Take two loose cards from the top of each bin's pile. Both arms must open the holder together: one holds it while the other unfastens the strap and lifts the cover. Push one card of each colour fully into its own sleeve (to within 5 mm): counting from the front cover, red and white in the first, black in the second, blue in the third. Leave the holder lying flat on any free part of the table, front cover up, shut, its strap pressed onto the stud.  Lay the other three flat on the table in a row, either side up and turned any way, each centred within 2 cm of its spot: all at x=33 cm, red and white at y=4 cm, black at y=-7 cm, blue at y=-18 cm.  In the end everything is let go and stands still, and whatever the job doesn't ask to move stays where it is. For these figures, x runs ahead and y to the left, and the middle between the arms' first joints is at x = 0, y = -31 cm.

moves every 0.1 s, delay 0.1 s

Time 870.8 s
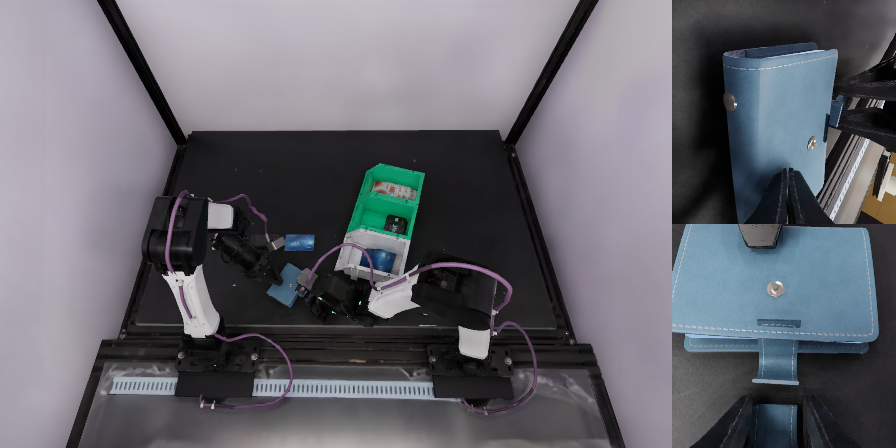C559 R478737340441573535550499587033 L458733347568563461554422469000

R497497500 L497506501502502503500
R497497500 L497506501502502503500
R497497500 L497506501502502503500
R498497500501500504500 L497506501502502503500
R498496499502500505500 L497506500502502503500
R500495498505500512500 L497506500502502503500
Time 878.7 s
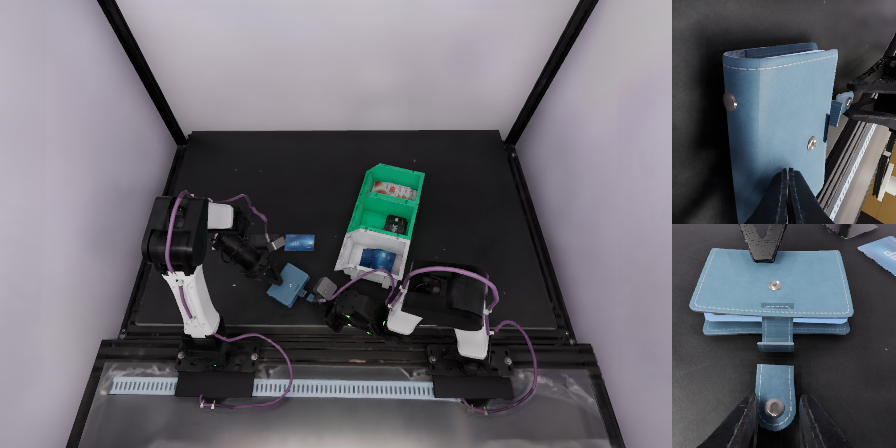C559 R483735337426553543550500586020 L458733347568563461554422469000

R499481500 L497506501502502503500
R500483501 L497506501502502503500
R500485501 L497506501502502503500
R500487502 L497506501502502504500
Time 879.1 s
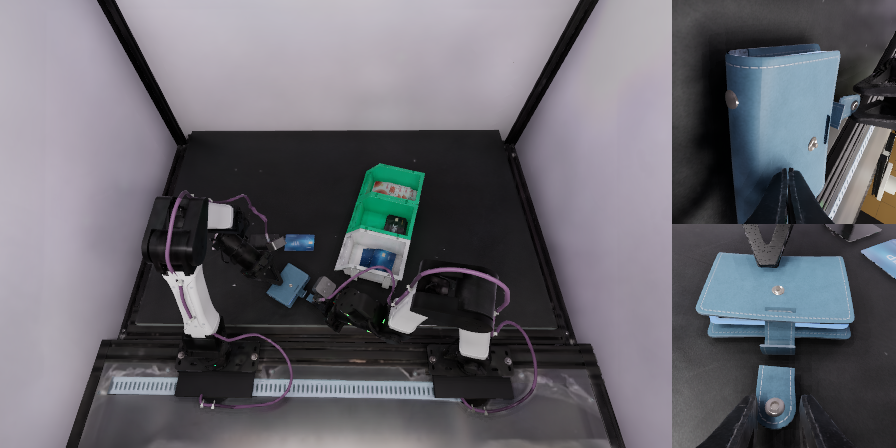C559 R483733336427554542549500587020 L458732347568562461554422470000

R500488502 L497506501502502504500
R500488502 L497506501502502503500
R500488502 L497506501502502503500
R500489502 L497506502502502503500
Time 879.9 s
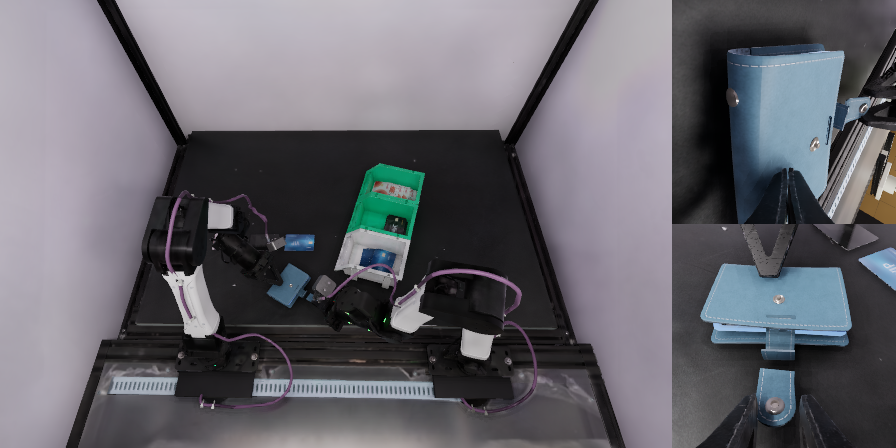C559 R483731336426553541549501587020 L458732347568562461554422470000

R499498502 L496507502502502504500
R499498502 L496507502502502504500
R499498501 L496507502503502504500
R499498502 L496507502503502504500
R499498502 L496507502503502504500
R499498501 L496507502503502504500
R499498501 L496507502503502504500
R499498501 L496507502503502504500
R499498501 L496507502503502504500
R499498501 L496507502503502504500
R500498501 L496507502502502504500
L496507502503502504500
L496507502503502504500
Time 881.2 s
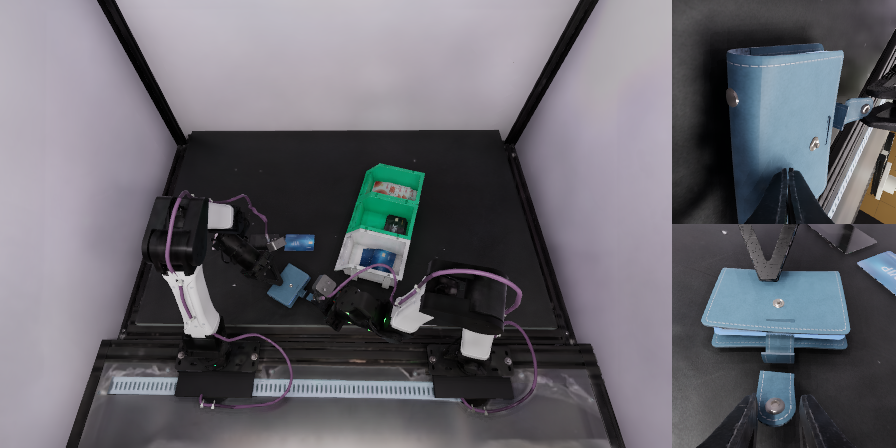C559 R482730336426553542549501587020 L458732347568562461554422470000

L496507502503502504500
L496507502503502504500
L496507502503502504500
L496507502503502504500
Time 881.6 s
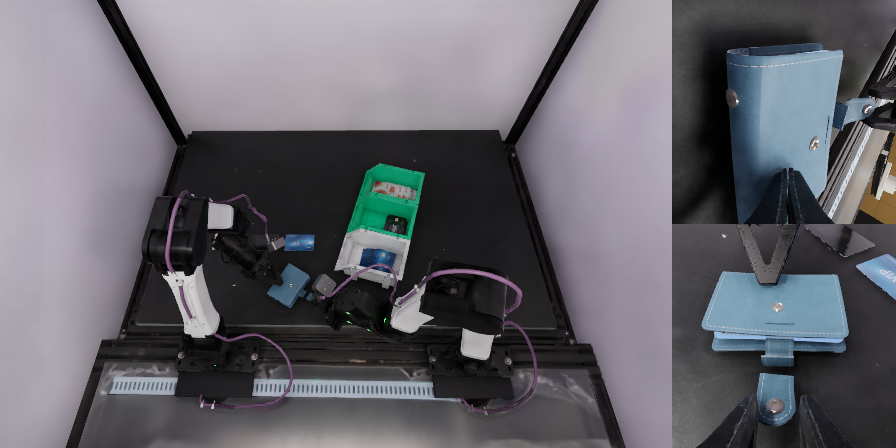C559 R482730336426552542550501587020 L458732347568562461554422470000

L497507502502502504500
L496507502502502504500
R499498501 L496507502503502504500
R497494502 L496507502503502504500
R495490503 L496507502503502504500
R493488504 L497507502502502504500
R490487506 L496507502502502504500
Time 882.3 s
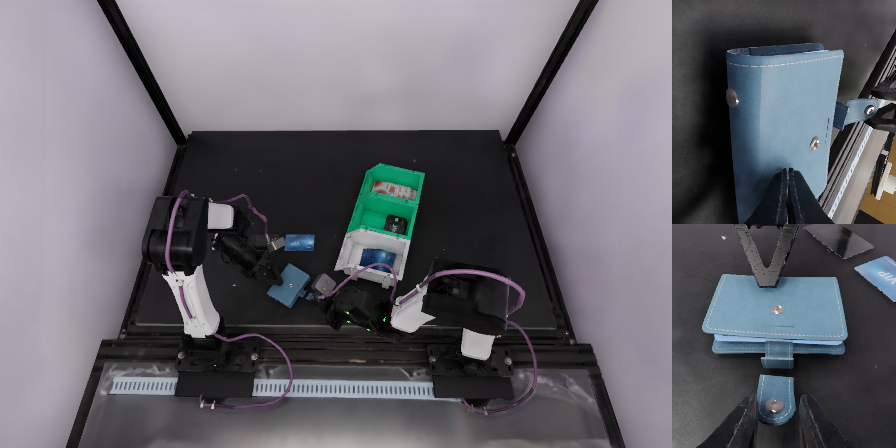C559 R482729336426553542550500587020 L458732347568562461554422470000

R488485507 L496507502503502504500
R485486507499499500500 L496507502503502504500
R483487507 L496507502503502504500
R482488508498499500500 L496507502503502504500
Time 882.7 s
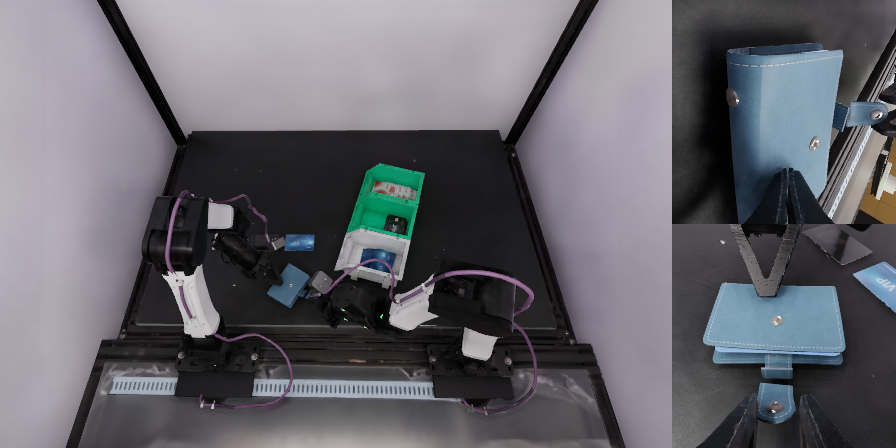C559 R480727338427554542550500586020 L458732347568562461554422470000

R483490508498499499500 L497506502503502504500
R486494506498498498500 L497506502502502503500
R487496505498498498500 L497506503502502503500
R493506502496498495500 L497506503502502503500
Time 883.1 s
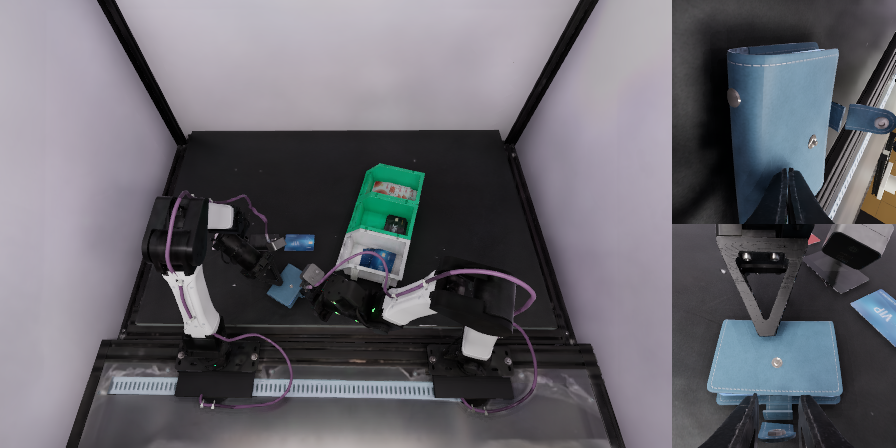C559 R474721341426550544551501586019 L458733347568562461554422469000

R496514500495497493500 L497506502502502503500
R498516499495497492500 L497506502502502503500
R500518498495497493500 L497506502502502503500
R502520496495497492500 L497506503502502503500
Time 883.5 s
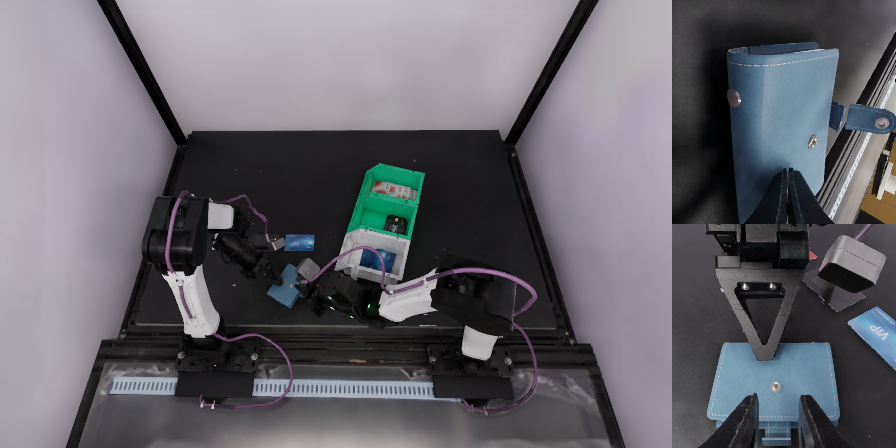C559 R472719342426550545552501585019 L458733347568562461554422469000

R503521495495497492500 L497506503502502503500
R503521495496497492500 L497506502502502503500
R502520495496497493500 L497506502502502503500
R502518496496497494500 L497506503502502503500
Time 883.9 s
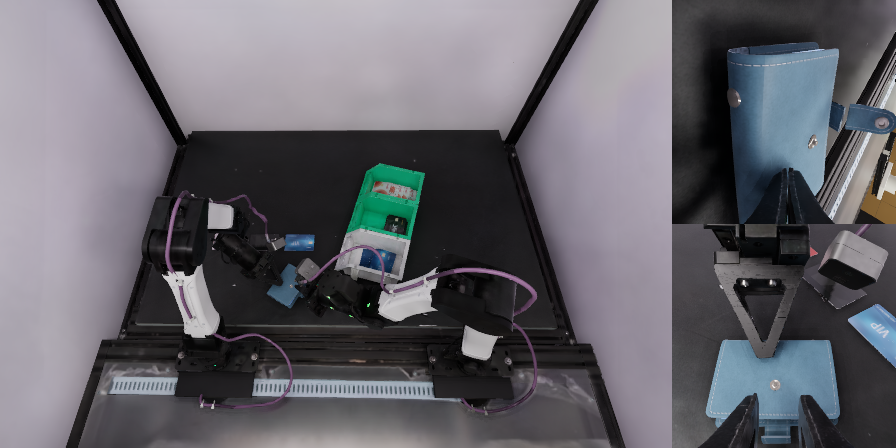C559 R473720342427552544551501586019 L458733347568562461554422469000

R502516497497498495500 L497506503502502503500
R502510498498498496500 L497506503502502503500
R500504499 L497506502502502503500
L497506502502502503500
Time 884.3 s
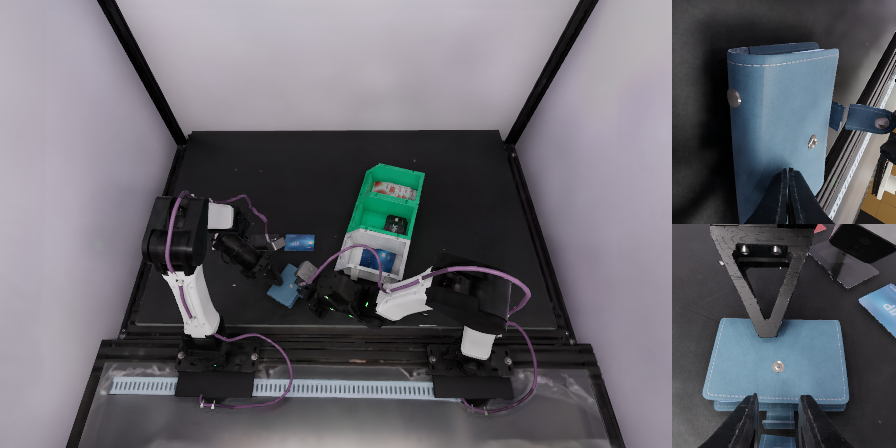C559 R473724341429557540550501587019 L458733347568562461554422469000

R499498501 L497506503502502503500
L497506503502502503500
L497506502502502503500
R498499503 L497506502502502503500
R495498504 L497506502502502503500
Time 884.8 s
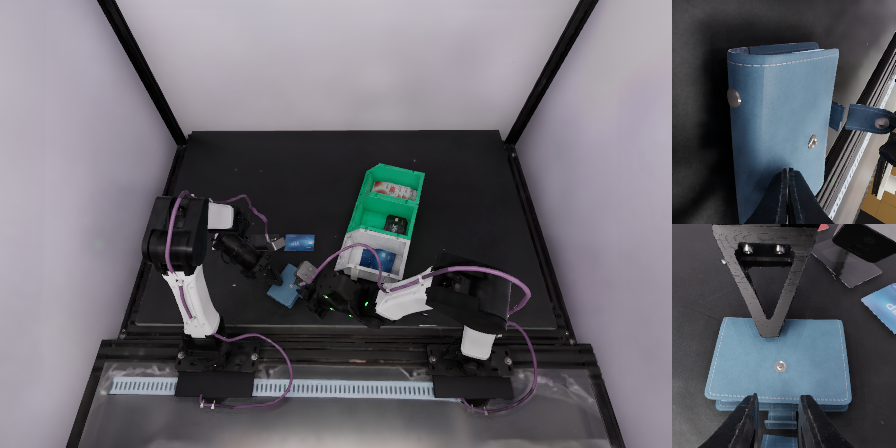C559 R473724341428557540549501587019 L458733347568562461554422469000

R493498505 L497506503502502503500
R492499505 L497506503502502503500
R495501503 L497506503502502503500
R496502503 L497506502502502503500
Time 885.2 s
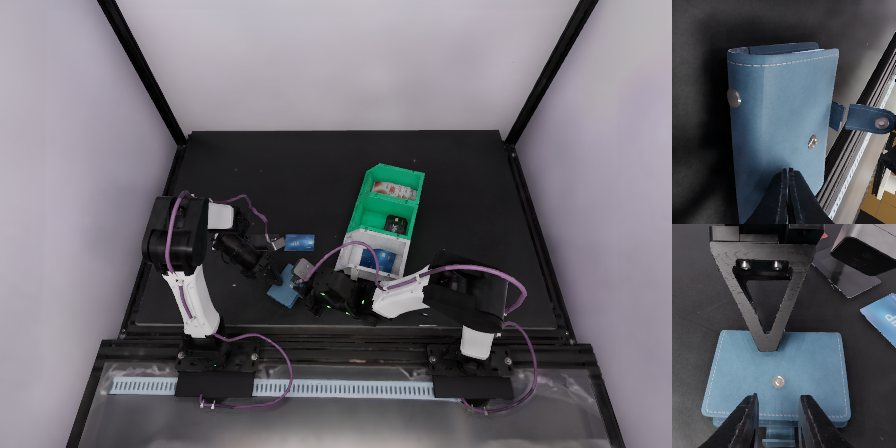C559 R471723343428556541550501587019 L458733347568562461554422469000

R495502503 L497506503502502503500
R496501502 L497506502502502503500
R497501501 L497506502502502503500
L497506502502502503500
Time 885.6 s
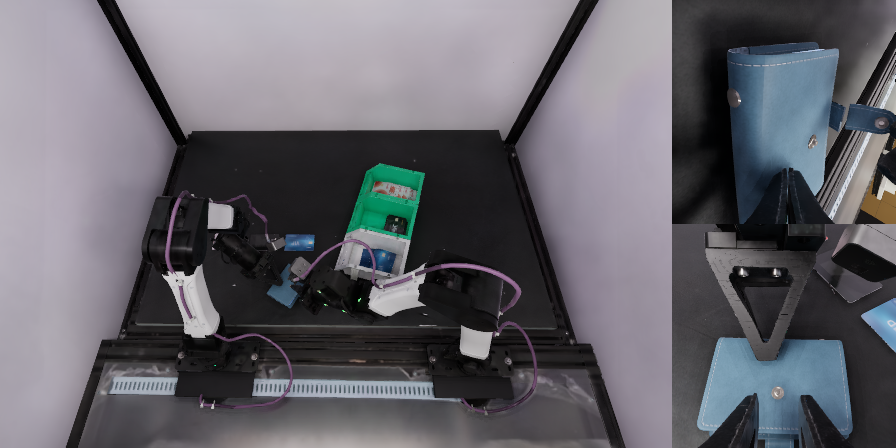C559 R469723344428556541550501587019 L458733347568562461554422469000

L497506503502502503500
L497506503502502503500
L497506503502502503500
L497506503502502503500
L497506503502502503500
L497506503502502503500
L497506503502502503500
R506495496499501499514 L497506502502502503500
R512490493499502498500 L497506503502502503500
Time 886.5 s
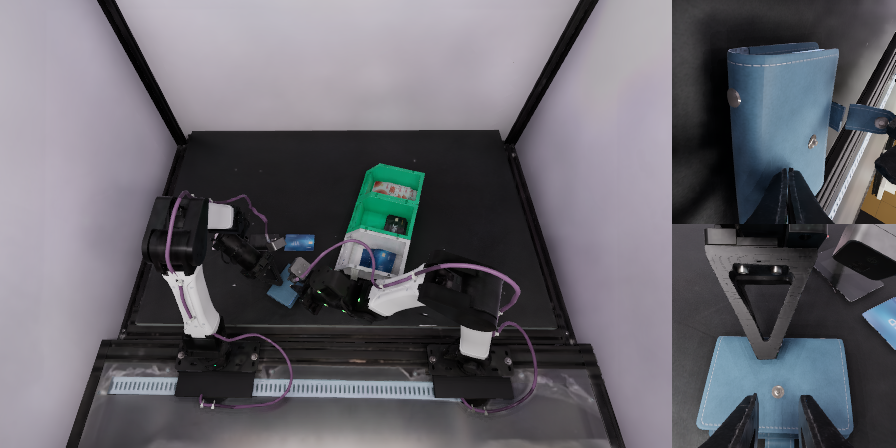C559 R470724344429557540550501587023 L458733347568562461554422469000

R519489489497502495489 L497506502502502503500
R525484487496502494480 L497506503502502503500
R528489483494502492482 L497506503502502503500
R532500481492502489494 L497506502502502503500
